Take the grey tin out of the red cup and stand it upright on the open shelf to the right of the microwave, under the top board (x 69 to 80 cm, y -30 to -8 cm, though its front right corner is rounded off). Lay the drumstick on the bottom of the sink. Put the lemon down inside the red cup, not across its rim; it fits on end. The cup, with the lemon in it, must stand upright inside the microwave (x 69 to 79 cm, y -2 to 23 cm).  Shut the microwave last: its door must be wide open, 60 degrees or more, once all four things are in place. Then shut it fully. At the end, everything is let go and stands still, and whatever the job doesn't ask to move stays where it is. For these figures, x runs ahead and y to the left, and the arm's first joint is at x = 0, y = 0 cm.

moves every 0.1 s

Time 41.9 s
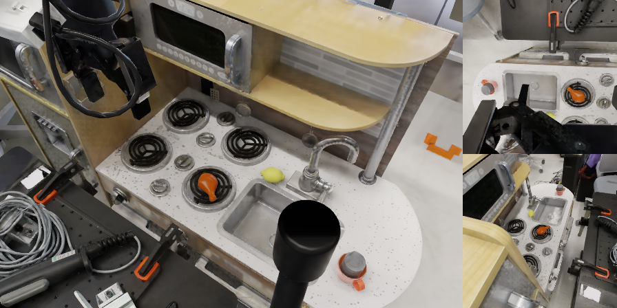C550 R464593345513598482420521556087e383491268

R503513507501496500500
R507526514502493500500
R509535518503491501500
R510541520503489501495
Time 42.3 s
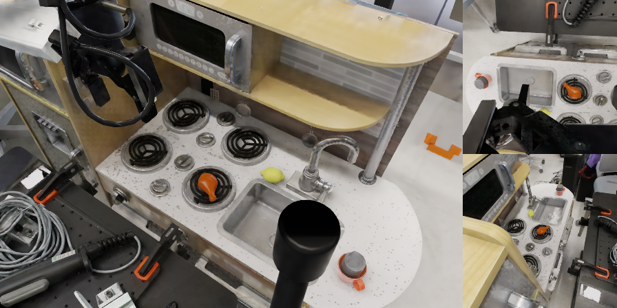C550 R465600349514598486417519553086e386490271

R512543521503488501495
R512541520502488501500
R514541519502487501500
R515542520503486501500
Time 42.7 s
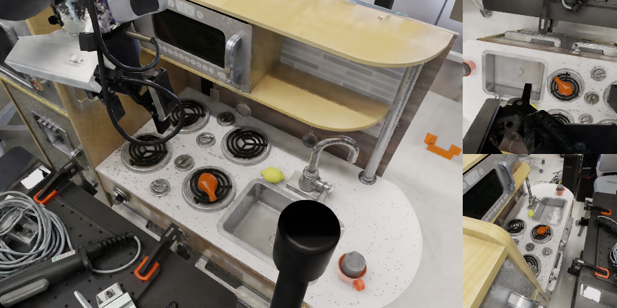C550 R467612355514599491412516544082e394489279

R514540519503487501500
R514542519503487501500
R515543520502487501500
R515540520502487500500
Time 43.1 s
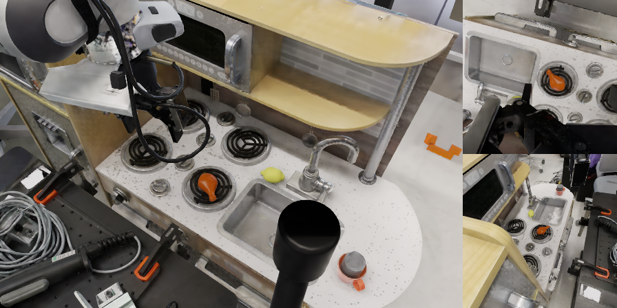C550 R469624361513599497407514534082e403490288

R516541521502487501494
R518542522503486501494
R518540522503487501500
R519542523503487501500
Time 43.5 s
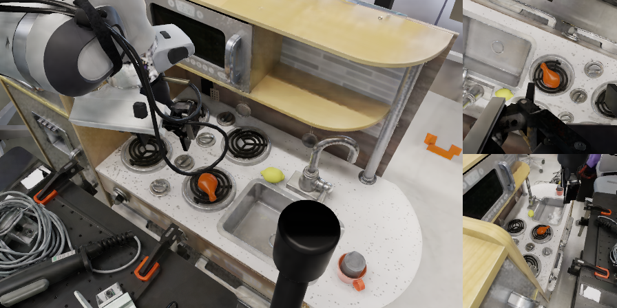C550 R472636366513599502403512523076e412492299

R518543524503487502500
R518542524503488502500
R520543524504488502500
R520545524504488502500
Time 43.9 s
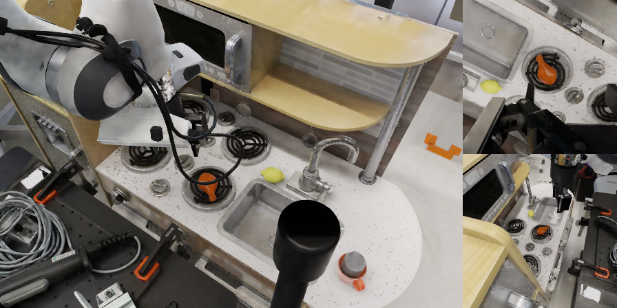C550 R475647371511599506401510511076e421498309

R519543523504488502500
R519544524504488502500
R519545525505488503500
R519543525505488503500
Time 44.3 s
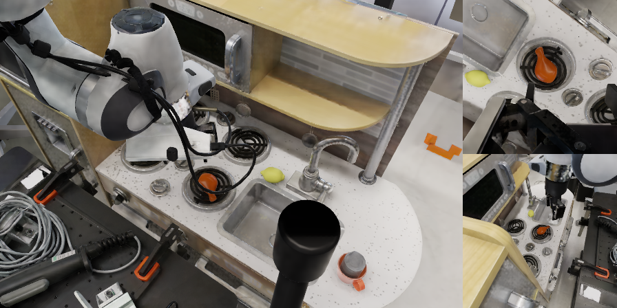C550 R478659377507599510400508499076e432506316

R519544524505488503500
R519541523505489503500
R517537522505490502500
R515532520504491502500
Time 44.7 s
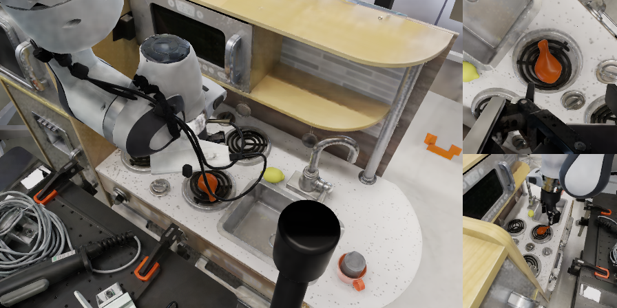C550 R481671381503599514401505490076e443515320

R512522516503494501500
R511517514503494501500
R510514512503494500500
R510512511502494500500
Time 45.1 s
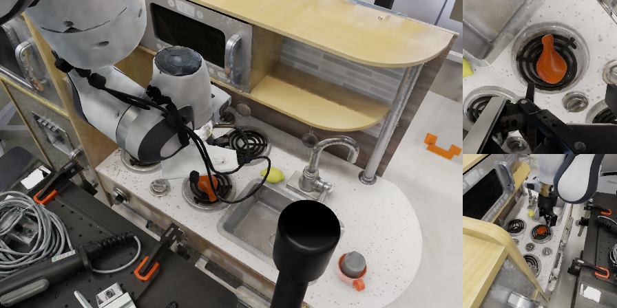C550 R482676384501599516401503485076e448521321

R510512509502495500500
R509511508502495500500
R508511508502496500500
R508511508502496500500
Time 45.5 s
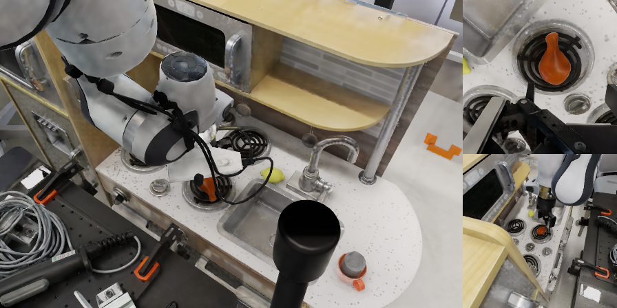C550 R483679386500599517402503482076e450524321

R508510507502496500500
R507507506502496500500
R507504505502497500500
R507502504
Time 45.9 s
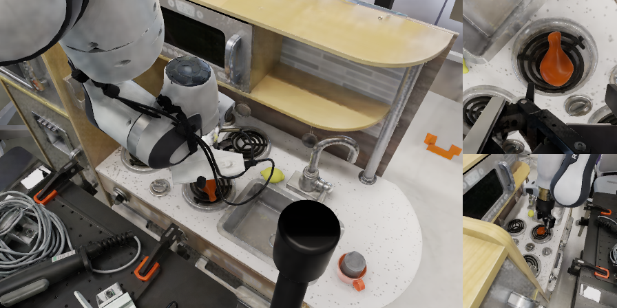C550 R484681387499598518402503481076e452526322

R506500504
R505500504
R505500503
R504501502
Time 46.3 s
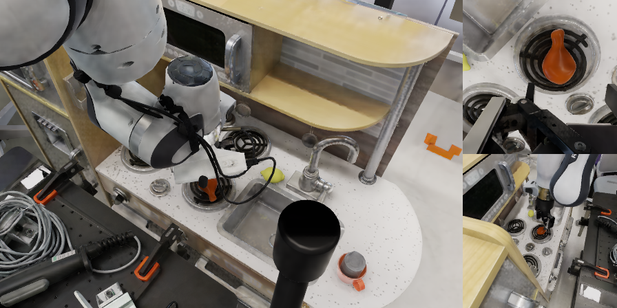C550 R484681387499598518402503480076e452527321

R503501501
R502501500
hold
hold
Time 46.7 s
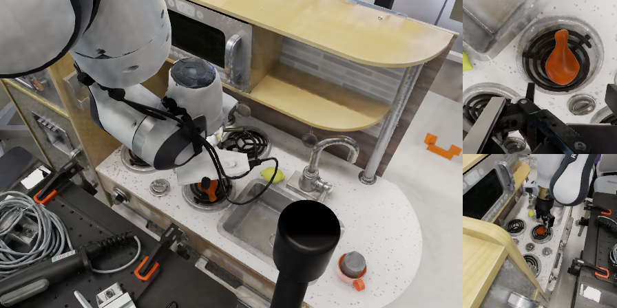C550 R485681387499598519402503479076e454528321

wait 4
R500512502500498500500
R500522503500497499500
R501530505500496499500
R502532505500496499500
R504527504500496499500
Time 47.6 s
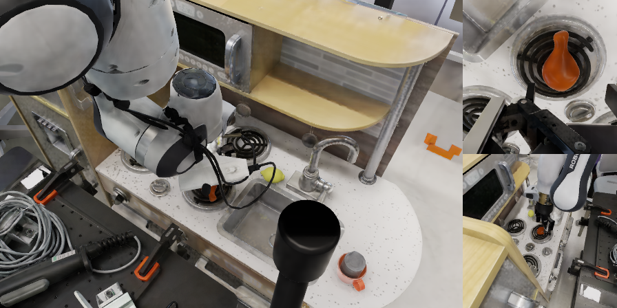C550 R484688388498598520403503476076e456532322

R505522504
R505518503
R505515502
R505514501
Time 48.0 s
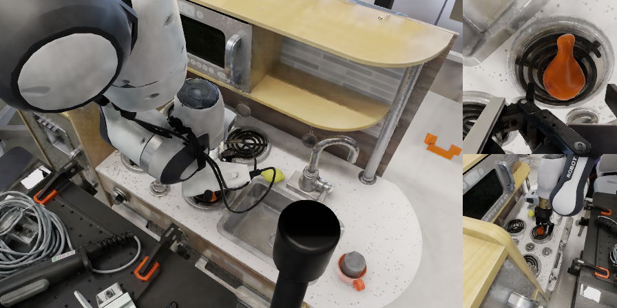C550 R484693389497598520403502474076e458537323

R504511501
R504511501
R503511501
R503511501
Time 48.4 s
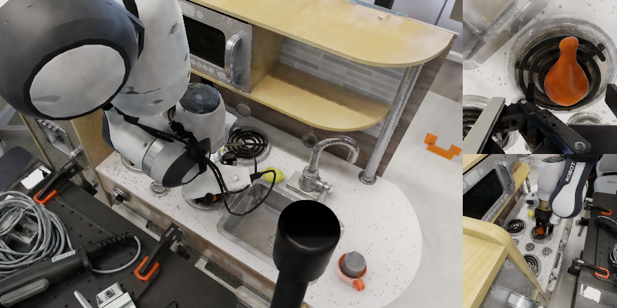C550 R485695390497598520403502474076e459539324

R503509500
R503506500
R503504500
R503502499
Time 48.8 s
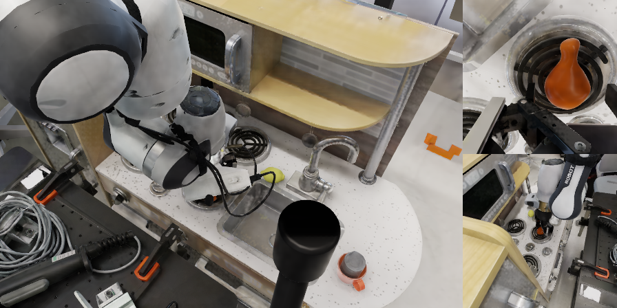C550 R485696390497598520403502474076e459541324

R503502499
R503502499
R502502499
hold
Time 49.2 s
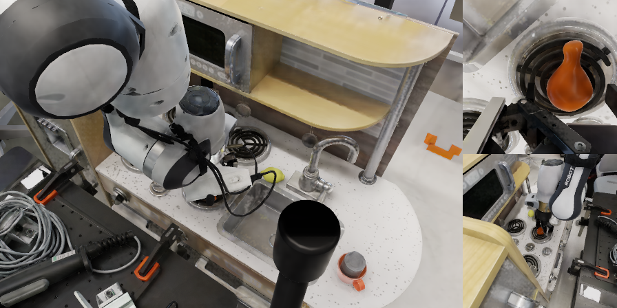C550 R485697390498598519404504473076e458541325

hold
hold
hold
hold
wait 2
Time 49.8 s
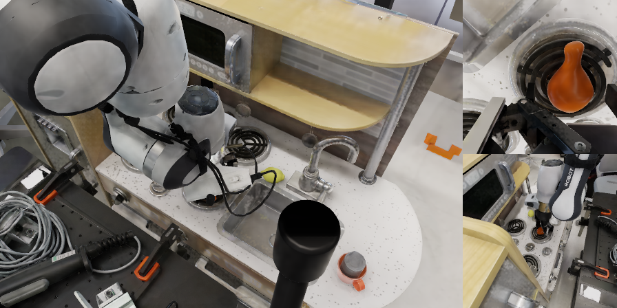C550 R486697389499598519404504473076e458541326

hold
R499500501500501500460
R499500501500500500460
R499500501500500500460
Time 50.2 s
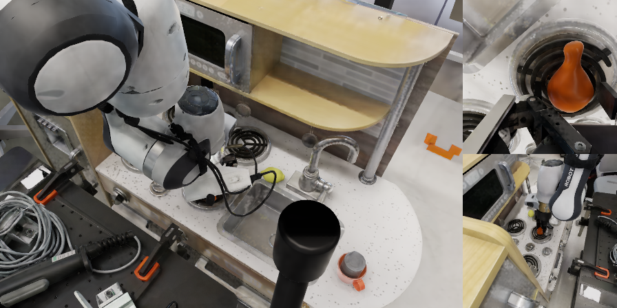C550 R486697389499598519404504474058e458541326

R499500500500500500460
R499500500500500500460
R499500500500500500460
R499492500500500500460
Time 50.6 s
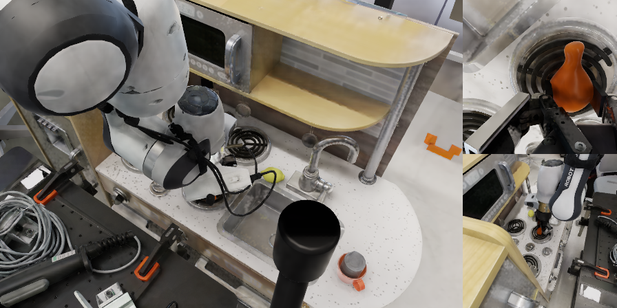C550 R486697390499598519404504474043e458541326

R499484500500500500460
R507470495500508500460
R515456490500515501490
R522459483499522501490
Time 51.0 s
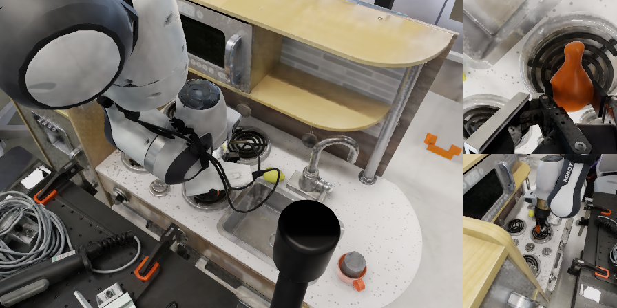C550 R489692391502598521402505482043e457538325

R525468475499525502490
R525480470498527503490
R523489469498528503490
R523494471498529503490
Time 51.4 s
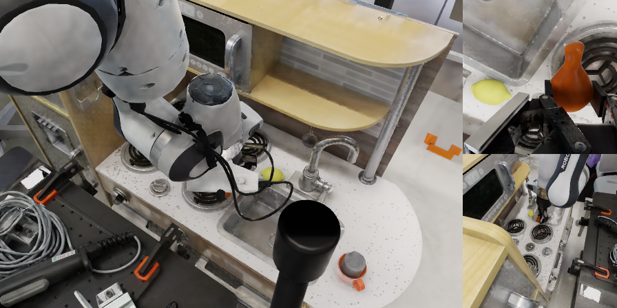C550 R499687385506598520401505509043e456534324

R524494473499529503490
R525493477499529502490
R527493480499529501490
R529493481499529501490
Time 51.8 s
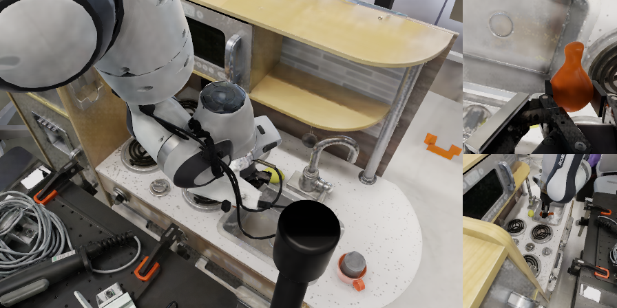C550 R507687379511598517407504537043e455534324

R529494482500529501490
R529495482500529502490
R529496481500529502490
R529499480500529503490
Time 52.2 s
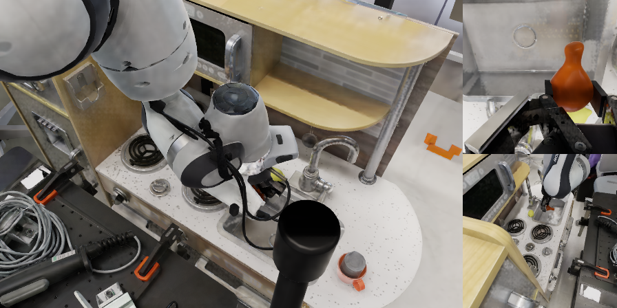C550 R517685374516598514422504562043e454534326

R528502481500529503490
R528511482500529503490
R528519482500528503490
R522533486499523503490
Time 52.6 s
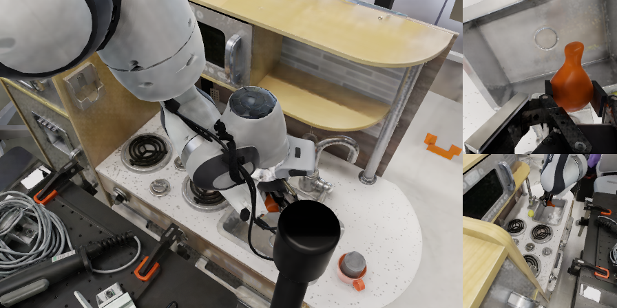C550 R526687369519598510442503582043e454537328

R517544490499518503490
R513549493499514503490
R508553496500509502490
R506551497500505502490
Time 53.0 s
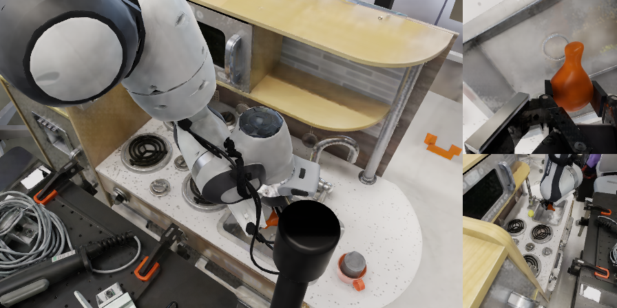C550 R529699366518598507453503588043e457548331

R505546499500503501490
R506537500
R506531500
R506525500
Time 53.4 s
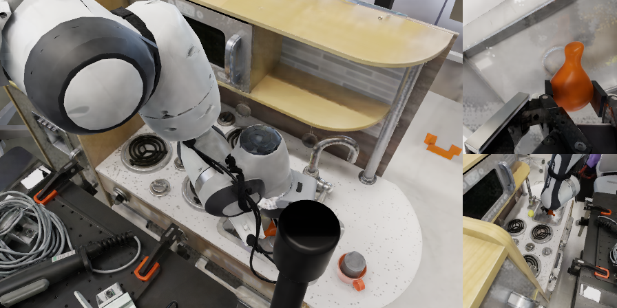C550 R529710366518598506454503589043e458557333

R505521499
R504516499
R503514498
R503512498
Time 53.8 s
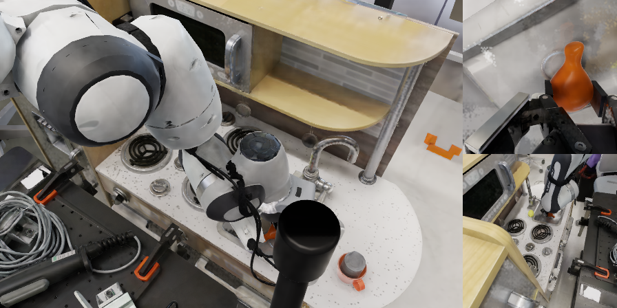C550 R529714367519598506454503589043e459562333

R503512498
R503513498
R502514497
R502511497
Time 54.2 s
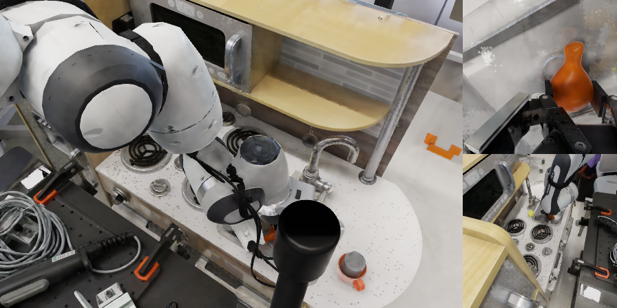C550 R529717367519598506454503589043e459564333

R502509497
R502506497
R502504497501502501516
R502503497501502501516
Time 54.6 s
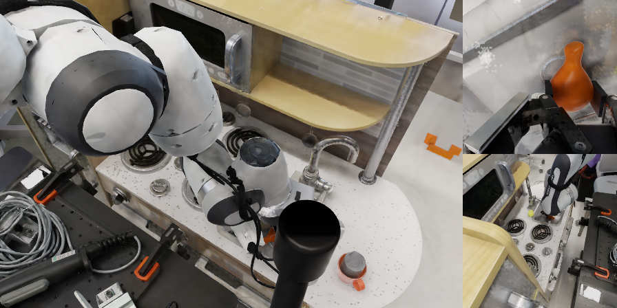C550 R529718367519598506454503589046e459566333

R502503497501502502516
R501503497501502502511
R500502497
R499502499
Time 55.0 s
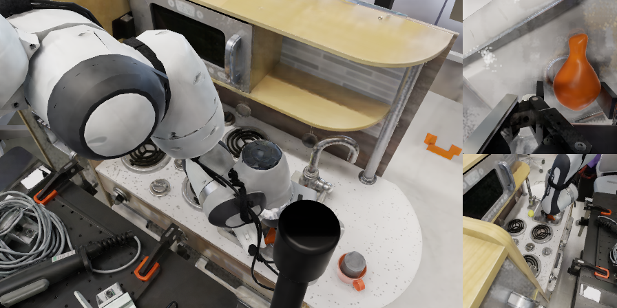C550 R531718366519598506456503590059e460566333

R498501501
R497500502
R498499502
R498499501
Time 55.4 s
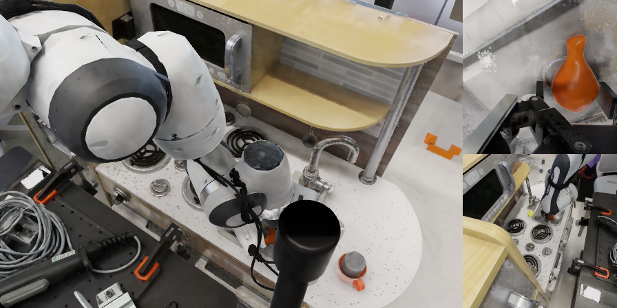C550 R530719366517598507456502590059e460566332

hold
hold
hold
hold
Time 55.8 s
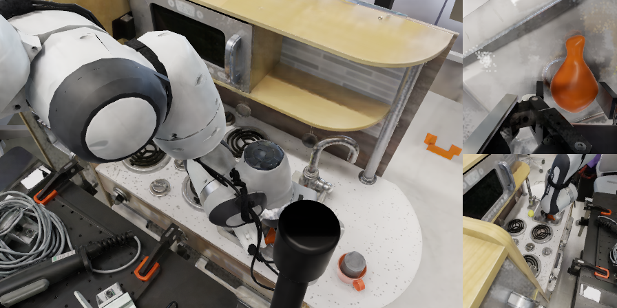C550 R530719366517598507455502589059e460566332

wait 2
R500478499501503497500
R500457499502507495500
R501437497503512492500
R499424494503515490500
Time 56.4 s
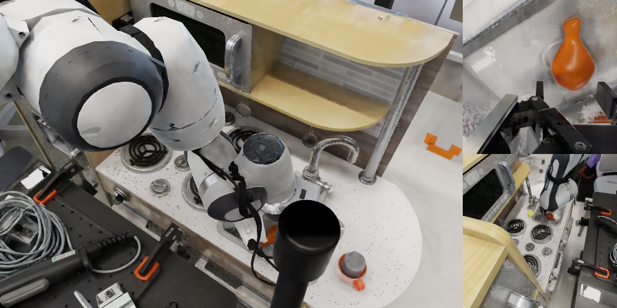C550 R533710367522597509461500592059e459560333

R499427487501518489500
R500435480500519489500
R505450472499522487507
R511461467498524486507
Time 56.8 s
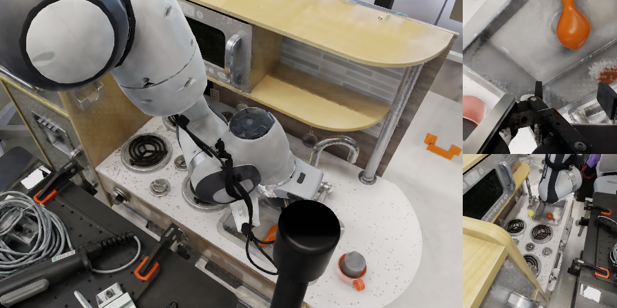C550 R536693364532595505478502598064e452548336

R517470462498526484508
R522475462498526483500
R525477463498525481500
R528479463498524480500
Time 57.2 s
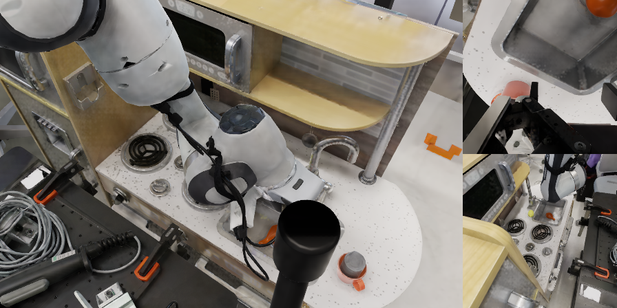C550 R542687353543590494504504600069e444548343

R528481466498521479500
R527482470498518480500
R524484476498514481500
R519486485499509485500
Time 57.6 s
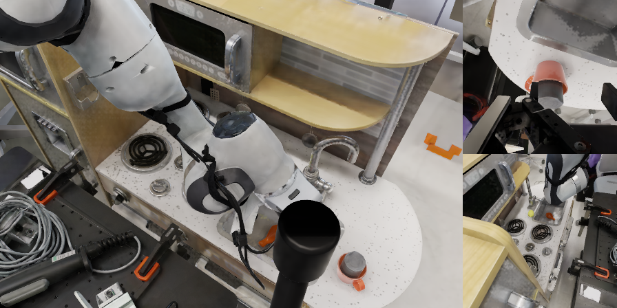C550 R548683343553583484523504597069e437555350

R518487490499507486500
R518486493499506487500
R519485493499506488500
R518486496499505489500
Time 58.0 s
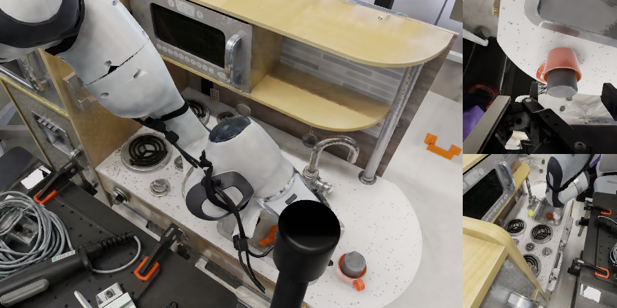C550 R550682339558579479530503595069e434560353

R516488497499504490500
R514489498499504491500
R514489498499504491500
R513489498499504491500
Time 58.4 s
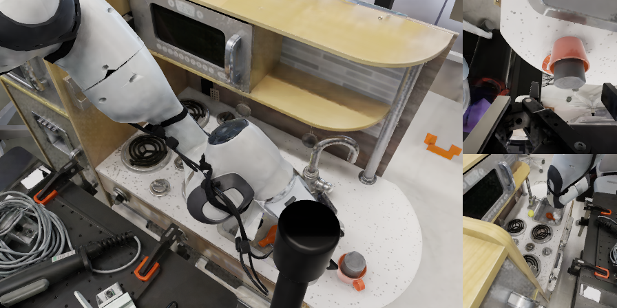C550 R553681337561575476534502594069e431564355

R512490501500503493500
R510491504500501494500
R509492506500500495500
R508491506500500496500
